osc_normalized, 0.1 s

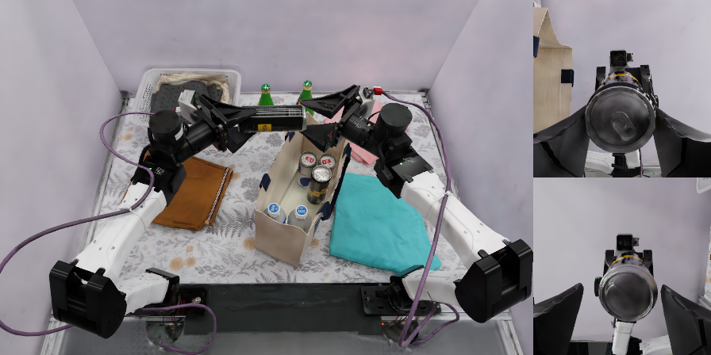R 317 -42 392, 63 78 0, -3 3 -100, 74. L 309 77 385, 64 -76 -2, 3 0 100, 57. Camera -193 39 971, 52 0 -86, 0 -100 -1

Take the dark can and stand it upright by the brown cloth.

[0.006, -0.062, 0.010, -0.040, -0.035, -0.061, -0.73, -0.004, 0.087, -0.022, 0.031, -0.001, 0.006, 0.63]
